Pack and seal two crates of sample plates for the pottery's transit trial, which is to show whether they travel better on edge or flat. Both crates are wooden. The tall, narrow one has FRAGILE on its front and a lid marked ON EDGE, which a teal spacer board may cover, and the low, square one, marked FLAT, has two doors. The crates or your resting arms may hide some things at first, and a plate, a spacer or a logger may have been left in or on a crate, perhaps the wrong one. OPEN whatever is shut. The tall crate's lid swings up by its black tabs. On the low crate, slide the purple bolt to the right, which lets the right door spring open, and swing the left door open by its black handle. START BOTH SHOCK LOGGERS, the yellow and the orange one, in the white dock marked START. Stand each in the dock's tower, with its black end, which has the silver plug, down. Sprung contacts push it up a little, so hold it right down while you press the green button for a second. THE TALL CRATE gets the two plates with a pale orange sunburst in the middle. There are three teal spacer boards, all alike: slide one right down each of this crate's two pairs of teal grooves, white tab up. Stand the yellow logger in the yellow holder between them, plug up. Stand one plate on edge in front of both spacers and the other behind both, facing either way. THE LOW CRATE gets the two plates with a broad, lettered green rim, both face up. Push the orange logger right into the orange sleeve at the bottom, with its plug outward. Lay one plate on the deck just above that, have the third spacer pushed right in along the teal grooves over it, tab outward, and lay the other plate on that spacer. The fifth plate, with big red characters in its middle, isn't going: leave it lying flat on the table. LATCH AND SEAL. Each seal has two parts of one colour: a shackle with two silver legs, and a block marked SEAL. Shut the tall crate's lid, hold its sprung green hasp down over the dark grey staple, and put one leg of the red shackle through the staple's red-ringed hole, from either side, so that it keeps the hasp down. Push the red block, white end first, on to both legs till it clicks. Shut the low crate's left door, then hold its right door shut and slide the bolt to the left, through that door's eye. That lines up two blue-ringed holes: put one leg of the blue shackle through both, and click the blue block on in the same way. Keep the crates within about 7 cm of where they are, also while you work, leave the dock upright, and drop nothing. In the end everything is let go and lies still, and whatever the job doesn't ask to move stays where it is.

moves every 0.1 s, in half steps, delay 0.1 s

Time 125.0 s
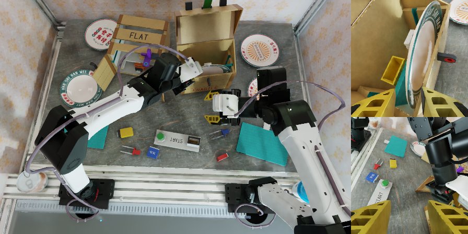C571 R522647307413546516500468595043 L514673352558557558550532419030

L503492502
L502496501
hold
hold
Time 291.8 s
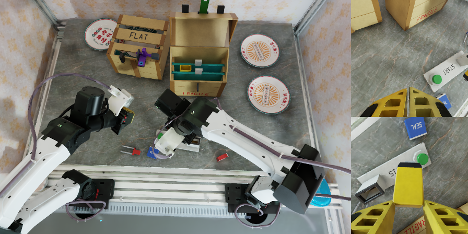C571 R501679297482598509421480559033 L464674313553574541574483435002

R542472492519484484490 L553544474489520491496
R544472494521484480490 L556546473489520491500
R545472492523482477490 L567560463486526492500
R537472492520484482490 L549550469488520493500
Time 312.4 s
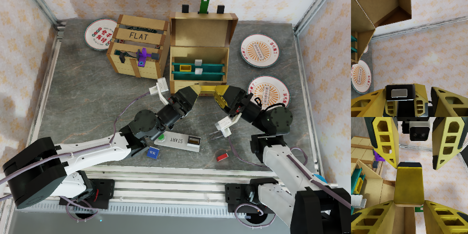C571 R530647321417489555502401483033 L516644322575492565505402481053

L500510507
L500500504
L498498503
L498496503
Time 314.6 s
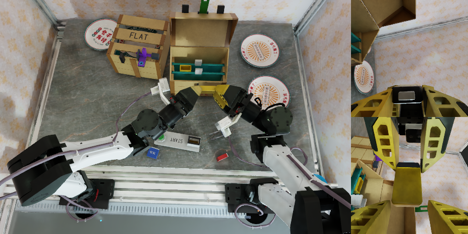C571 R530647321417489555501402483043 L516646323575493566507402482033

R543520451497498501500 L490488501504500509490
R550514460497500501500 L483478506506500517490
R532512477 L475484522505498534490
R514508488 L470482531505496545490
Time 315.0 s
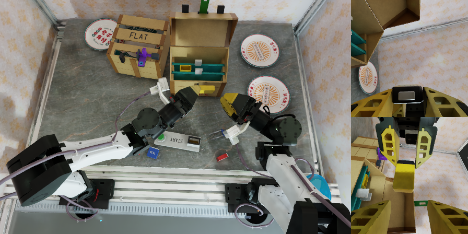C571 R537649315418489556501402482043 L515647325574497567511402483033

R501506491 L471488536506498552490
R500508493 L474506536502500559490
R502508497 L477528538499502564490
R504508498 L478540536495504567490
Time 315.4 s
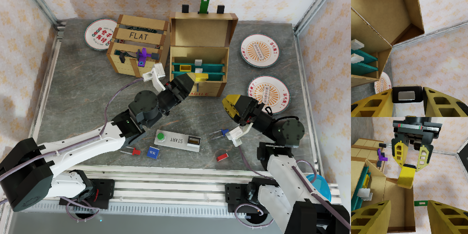C571 R537649314417489554502402483043 L510644335568512572535408483033

R503506499 L479544539493502566490
R502504501 L480554541492500568490
L480566541490498571490
L477574542487496572490
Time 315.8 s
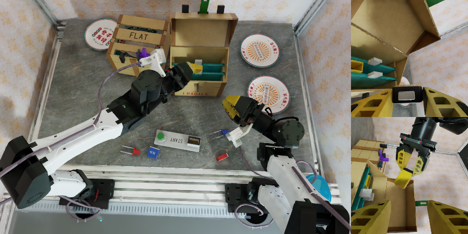C571 R537649314417490554502401484043 L508645342562527574554417485033

L473566537487496572490
L471552536489496568490
L470546531490496567490
L469544528490496567490
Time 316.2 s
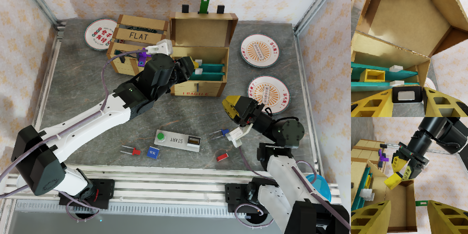C571 R537650314417490554502401484043 L508650350549546574575435490033

L478546517489498568490
L486546508489500568490
L486546503488500570490
L481546500488498570490
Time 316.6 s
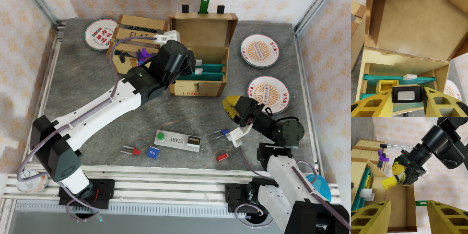C571 R537650314417490554502401484043 L508652357534558574589456493033

L483546497488498570490
L481546493487498572490
L487538495491500562490
L491530492492500551490
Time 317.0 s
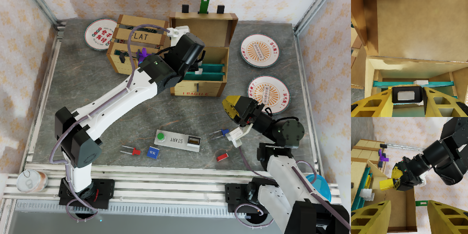C571 R537650314417490554502401484043 L510655361517565574598479496033

L493524489494500541490
L493520489496502535490
R502498504 L490524485492502528490
R503496507 L486532485492502525490
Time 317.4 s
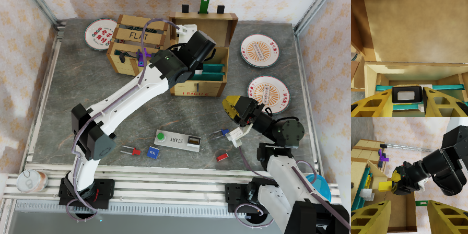C571 R537650314417490554502401484043 L511655362509567574600491497033

R501494510 L486536485489502522490
R502492513503502499500 L486540485490504520490
R503490514 L488536486490504520490
R503490514 L488532486491504518490
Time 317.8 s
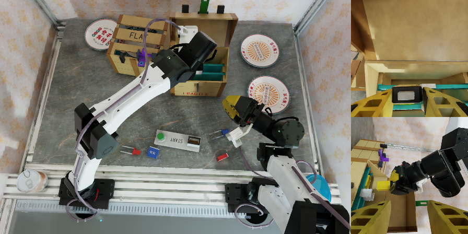C571 R537650314417490554502401484043 L511657362507568573600494497033

R503488511 L488532486490504517490
R503488511 L488532486491502515490
R503488511 L489532484491502515490
R503488511 L489530484491504515490
R502488508 L489528487492502516490
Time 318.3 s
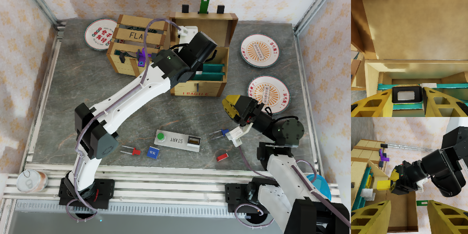C571 R537650315417490554502401484043 L511658362506569573600495497033

R501492505 L491522488495502513490
R501496503 L493516491497502510490
L499506495
L500500496
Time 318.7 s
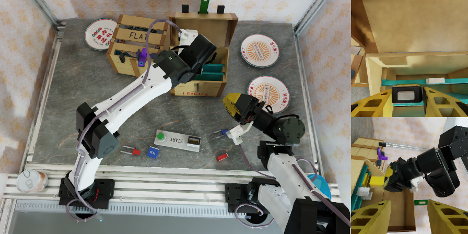C571 R538648315417489555501402483043 L509661361503571570600501495033

hold
hold
hold
hold
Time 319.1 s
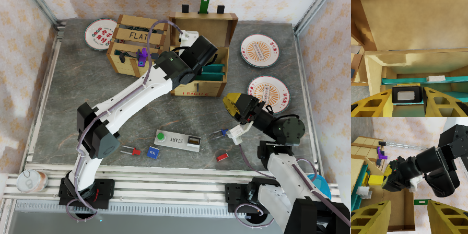C571 R538648316417489555501402482043 L510662360502571570600502495033

L499496502
L499496502
L501494503
L501490503
L501490503
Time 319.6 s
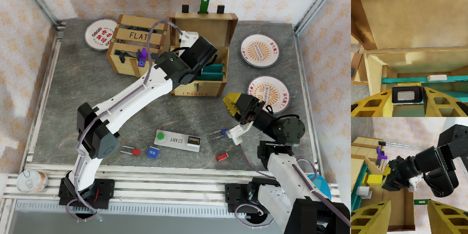C571 R538648316417489555501402483043 L509662360502572570600503495033

L501490503
L502490501
L502490501
L501492503
L501492503
L501492503
L503490502505500496490
L504488505507500497490
L502488504507500497490
L500490500
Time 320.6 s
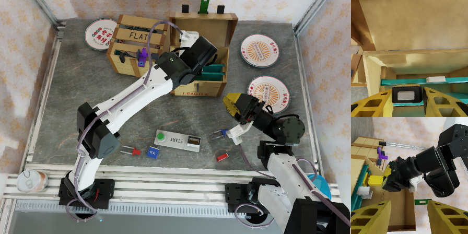C571 R538649316417489555501401483043 L510662361502571571600502495033

L499492497
L499490497
L499486497
L499488497
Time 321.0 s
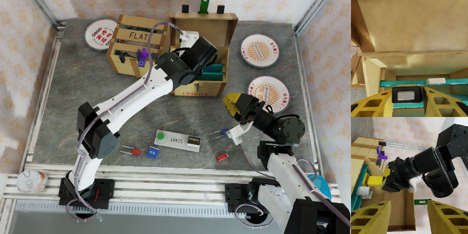C571 R538648316417489555501402483043 L510662361502570571600502495033

L498488496
L500490496
L500492496
hold
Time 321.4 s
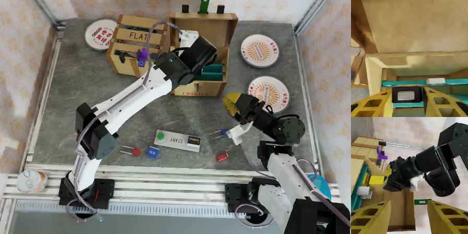C571 R538648316417489555501402483043 L510661361503569572600501495033

hold
L500504500
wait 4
L502508501499500502490
L503514499498500503490
L504520500
L504520500
L504520500
L504520500
L503520502
L502520501
L502518501
L502518501
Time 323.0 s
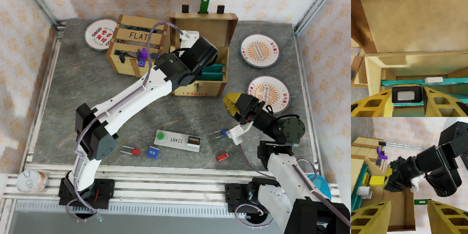C571 R538648316417489555501402483043 L510661361503569572600501495033

L503514502
L503514502
L502514501
L502510501
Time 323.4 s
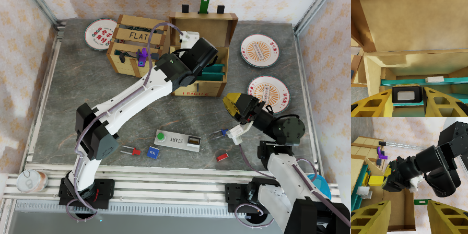C571 R538648316417489555501402483043 L510662361502569572600502495033

L502504501
hold
hold
hold
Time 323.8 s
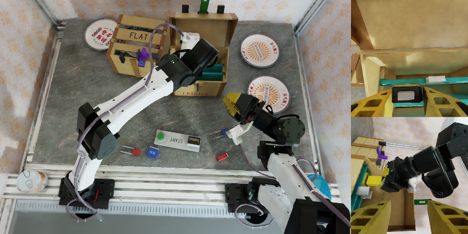C571 R538648316417489555501402483043 L510663361502570572600503495033

hold
L500496500
L502502501497500501490
L502508501
L502506501
L498510499
L498514499496500502490
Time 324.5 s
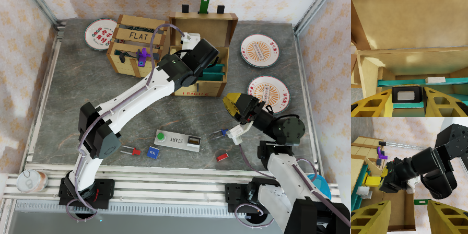C571 R538648316417489555501402483043 L511664361502570572600503495033

L498516499
L498516499
L498516499
L498514499
L498516499
L498516499
L498514499
L498514499
L498514499
L498514499
L498514499
L495518492494500506490
L491522488490502508490
L489526484488502512490
L487526483488502512490
L487526483488502512490
L487526483489502510490
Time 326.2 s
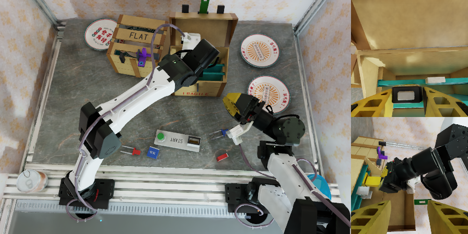C571 R538648316417489555501402483043 L511664361501570572600503495033

L488522488491502507490
L488520493495500501490
L489518496497498498490
L490516501499498495490
L492516498
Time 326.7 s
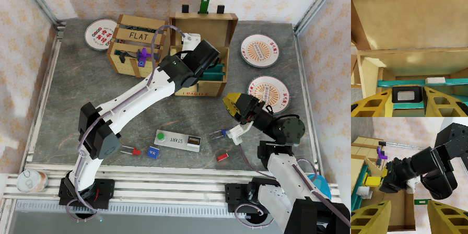C571 R538648316417489555501402483043 L511664361501569573600503496033

L493516496
L491516495494500499490
L492516493494500499490
L492516493494500499490
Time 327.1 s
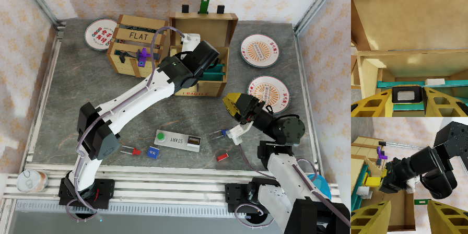C571 R538648316417489555501402483043 L511664361501568574600502496033

L492516493494500499490
L492516493494500499490
L492516493494500499490
L492510490492502502490
L494502487490502505490
L494492487491502507490
L496484488494502506490
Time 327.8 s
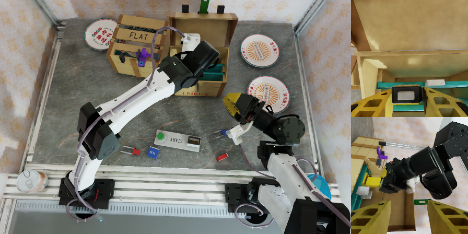C571 R538648316417489555501402483043 L511664362501568574600503496033

L497474493497502501490
L501464498502500497490
L499464497
L499464497503500495490
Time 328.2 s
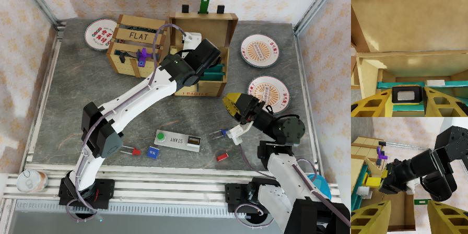C571 R538648316417489555501402483043 L511664362500569573600504496033

L499466495503502495490
L498466496503500495490
L498466496503500495490
L498464496503500495490
L499466497504500493490
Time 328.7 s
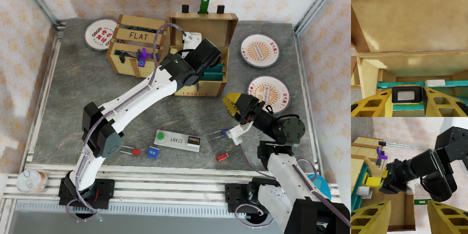C571 R538648316417489555501402483043 L511664362499569572600505496033

L501468498504500493490
L499474497503500495490
L499474497503500495490
L499476497503500495490
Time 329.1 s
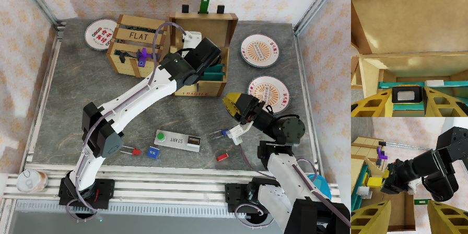C571 R538648316417489555501402483043 L511662362500569573600504496033

L499478497
L499480497
L499480497
L498482499
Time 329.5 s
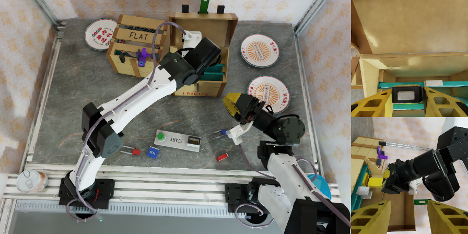C571 R538648316417489555501402483043 L511662362500569573600503497033

L500488500
L500498500
hold
L500506500
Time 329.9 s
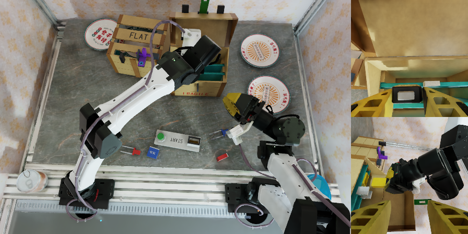C571 R538648316417489555501402483043 L511659361501568574600502496033

L500506500
L500506500
L500506500
L500504500
L500504500
L500504500
L497508501495500501490
L493512503490500501490
L490518501482500499490
L490524501477500500490
L489536503473498502490
L485556505471498506490
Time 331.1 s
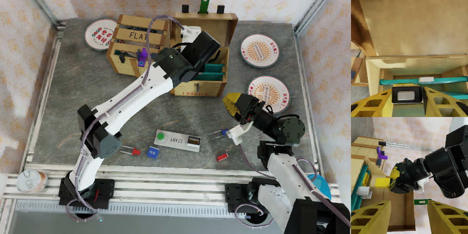C571 R538648316417489555501402483043 L512654360506570571600497494033

L485574505473498510490
L486578501476498513490
L491566504484498511490
L493556508488498509490
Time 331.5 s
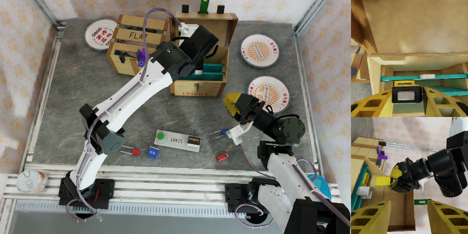C571 R538648316417489555501402483043 L511656360506575566600496495033

L495552509490498508490
L494552510490498508490
L494548510492498509490
L493538508493498508490
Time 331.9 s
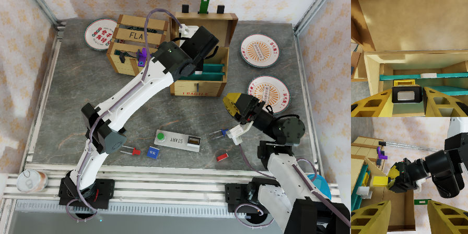C571 R538648316417489555501402483043 L511660360504577563600498495033

L496518502
hold
L501490498
L503490499
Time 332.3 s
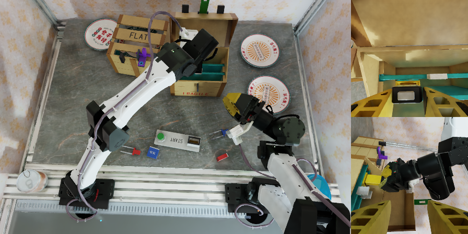C571 R538648316417489555501402483043 L510664361502579561600501496033

L501490498
L501490498
L501490498
L501490498
L501490498
L500492500
L500492500
L500492500
L500492500
L500492500
L500492500
L500492500
L500492500
L502498501
L502504501500500500490
L501508503
L501506503
L501506503
L502506501
L502506501
L502506501
L502506501
L502504501
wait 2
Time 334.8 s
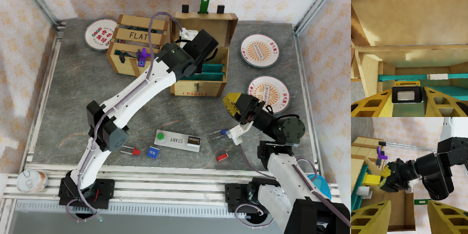C571 R538648316417489555501402483043 L510665361502579561600501496033

hold
hold
L505496499505502499490
L511488497512504496490
L508496498511504497490
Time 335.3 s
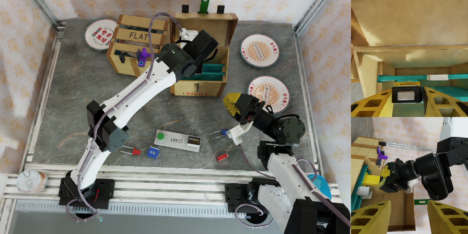C571 R538648316417489555501402483043 L510666361502579562600501496033

L507496500508504498490
L508500498504504500490
L505506499
L505508496501502503490
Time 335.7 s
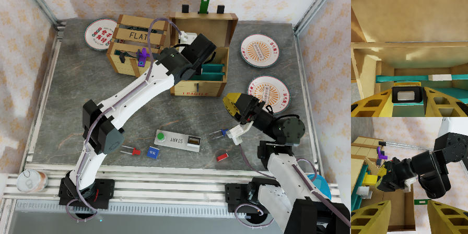C571 R538648316417489555501402483043 L510668361503578563600499496033

L503506495
L503504495501502503490
L503510495
L503504495
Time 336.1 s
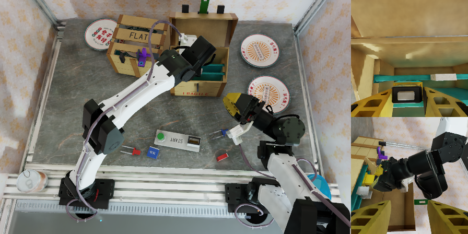C571 R538648316417489555501402483043 L510670361502578562600500496033

L503500495
L501494494
L501494494
L501494494
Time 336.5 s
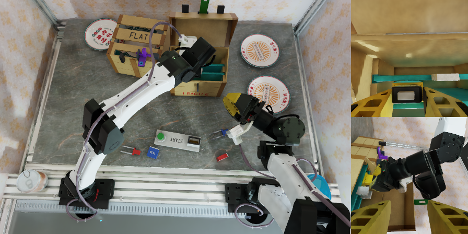C571 R538648316417489555501402483043 L510671361502578562600500496033

L501492494
L501492494
L501492494
L500492496
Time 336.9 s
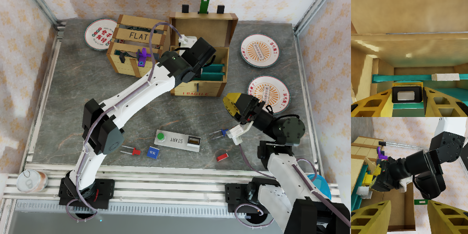C571 R538648316417489555501402483043 L510671361502578563600501496033

L500496496
L500498496
hold
L499504497
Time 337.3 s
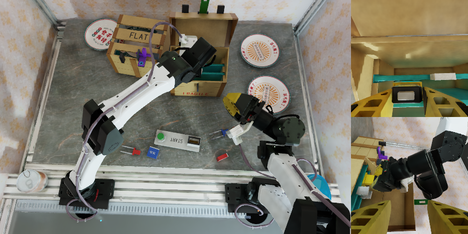C571 R538648316417489555501402483043 L510670361502577563600501496033

L499504497
L499504497
L499504497
L499504497
L499504497
L499504497
L499504497
L499504497
L499504497
hold
L499504497
hold
R509512505484502507500 L499502497496500502514
R515524509469506512500 L499502497496500502508
R522530511460510516500 L500472493499500497507
R526534511456512518500 L501440494506498490500
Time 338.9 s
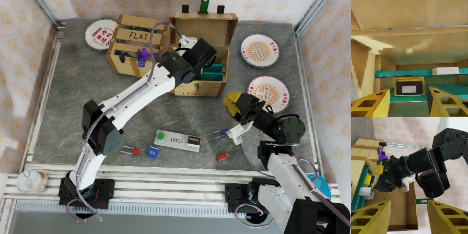C571 R538649316418490556504401488043 L509670359501579561600503495042

R529532510458514519500 L497412493511494486500
R524532510465512516500 L497418498511494486500
R527538509460514520500 L490422494513498487500
R533544508453516523500 L481438489511504490500
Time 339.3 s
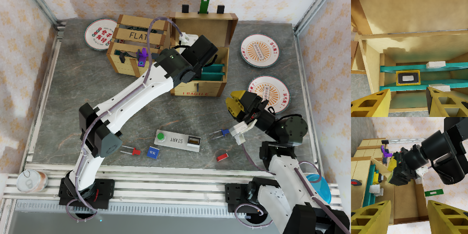C571 R541650317421493560510401502043 L509662356504578562600501493041

R536546506451518524500 L455458485512512491500
R535546504451518524500 L441466486516520489500
R528546503456516523500 L443470498518522485500
R527548502456514523500 L448462509523520481500
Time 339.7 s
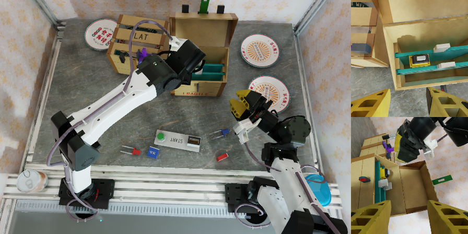C571 R545653318425496566520404517043 L500658347508578562599502485041

R528548500458514524500 L449464511525518482500
R528544500459514522500 L445474498520520486500
R520538498468512518500 L468476506517516487500
R520538498468510518500 L468474506517516487495
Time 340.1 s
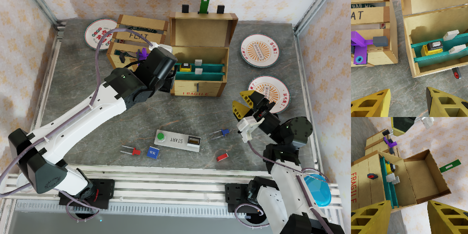C571 R549656318429500571530409530043 L489656342516575564597500475041

R522538499467512520500 L460478501518516490495
R526540499464514521500 L442486488517518491500
R518534497472510516500 L459480499515514490500
R519530500472510516500 L462472501516516489500
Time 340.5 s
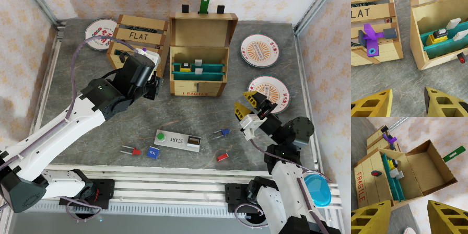C571 R552658319433504574538417539043 L477654336523573564594501466037

R522528502471512517500 L460476497516518489500
R527522502470514519500 L442486484515520490500
R528518503472516520500 L436484478514520492500
R527514505473514521500 L441482478512520491500
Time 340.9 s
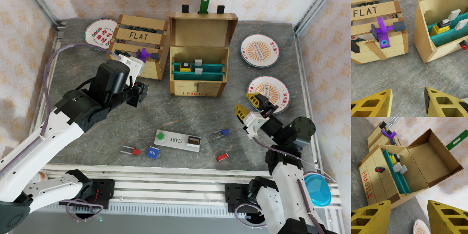C571 R554661319436508576545424546043 L469653331529571564591500459037

R526512507473514521500 L443488478510520492500
R522508506478512517500 L462498486506516494500
R525510506474514520494 L458500489506512494500
R532512505471518525494 L453496493508508495500
